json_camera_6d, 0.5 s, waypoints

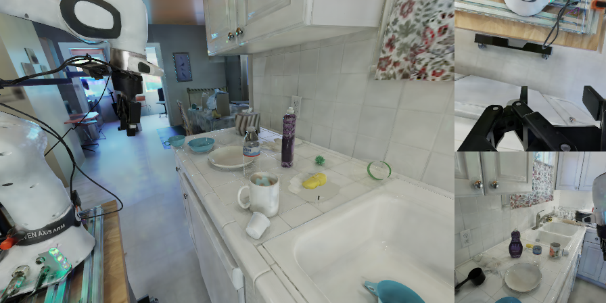R -302 -63 579, -17 93 32, -65 -35 67, 66. Camera 377, -7 -92 -38
{"arm": {"position": [-0.302, -0.063, 0.579], "rotation": [-0.739, 0.094, -0.667, -0.651, -0.353, 0.672], "gripper": 0.066}}

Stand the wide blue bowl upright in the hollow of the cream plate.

{"arm": {"position": [-0.238, -0.083, 0.784], "rotation": [-0.821, 0.132, -0.556, -0.570, -0.117, 0.813], "gripper": 0.032}}
